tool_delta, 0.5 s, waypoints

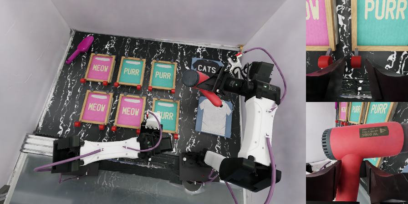R 217 592 257, -71 50 50, 62 78 10, 54. L -3 790 87, 6 79 61, 99 2 -11, 47. Camera 856, 1 95 30, 100 -1 0

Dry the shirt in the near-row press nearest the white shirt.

R499492502503500498481 L491502505499499499501
